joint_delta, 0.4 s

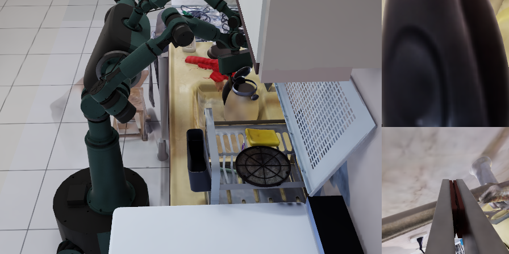R joints 64 101 110 69 137 7 -60, 840 -55 286, 77 46 -45, -39 -23 -89, 0. L joints -62 96 54 -66 19 -52 34, 674 43 60, 8 -24 -97, 93 36 -2, 52. Base. Head 20 49. Camera 368 -1680 1270, 4 76 -64, 100 -6 0

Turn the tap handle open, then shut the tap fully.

R497500501497498499499500 L502500500500500502500528 B500500500 E500500
